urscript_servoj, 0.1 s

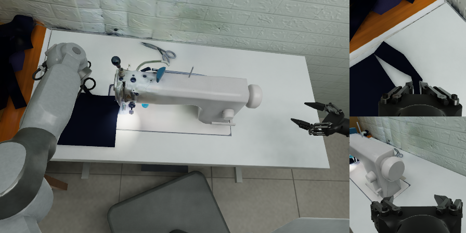R joints 83 -74 -86 115 5 -30 -78, 291 -453 198, 75 31 -59, 36 -93 -4, 89. L joints -7 -73 61 -37 -135 24 -46, 724 189 32, 39 6 -92, 47 -87 14, 16. Camera 211 144 865, 28 -27 -92, -39 -91 15
servoj([1.4427, -1.2932, -1.5045, 2.0111, 0.0794, -0.5265, -1.3669]) # right
rq_move(0) # right
servoj([-0.1294, -1.2823, 1.0588, -0.6428, -2.3499, 0.4169, -0.8065]) # left
rq_move(209) # left

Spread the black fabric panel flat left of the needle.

servoj([-0.1071, -1.2384, 1.0085, -0.7099, -2.3953, 0.2765, -0.8537]) # left
rq_move(208) # left
